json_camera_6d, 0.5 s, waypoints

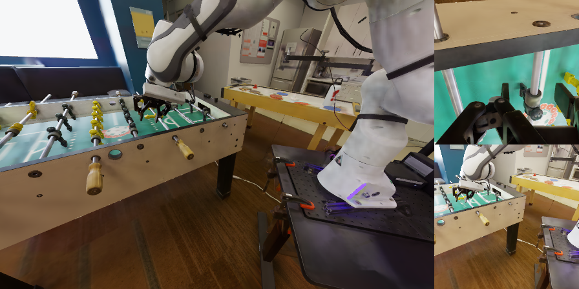R -291 -108 585, -46 73 52, -77 -3 -64, 55. Camera 415, 5 -84 -55
{"arm": {"position": [-0.291, -0.108, 0.585], "rotation": [0.451, 0.688, -0.568, -0.767, -0.028, -0.642], "gripper": 0.055}}

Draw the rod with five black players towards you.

{"arm": {"position": [-0.377, -0.070, 0.637], "rotation": [0.413, 0.732, -0.542, -0.711, -0.113, -0.694], "gripper": 0.055}}
